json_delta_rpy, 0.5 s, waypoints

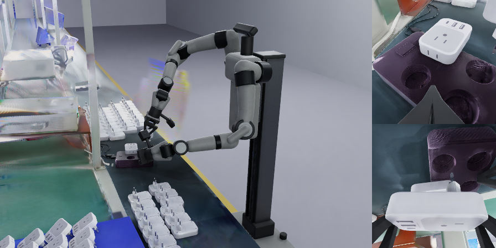R 490 -22 132, 41 -5 -91, 28 96 7, 82. L 548 58 54, 33 -85 -40, -93 -36 -1, 0. Camera 921 1695 819, -32 -88 -34, -94 35 0

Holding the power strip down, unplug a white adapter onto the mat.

{"right": {"position": {"x": -7.0, "y": -17.1, "z": 30.3}, "rotation": {"roll": 19.6, "pitch": 7.8, "yaw": -2.9}, "grip": 0.45}, "left": {"position": {"x": -41.0, "y": 1.5, "z": 46.9}, "rotation": {"roll": -12.0, "pitch": 4.1, "yaw": 3.6}, "grip": 0.78}}
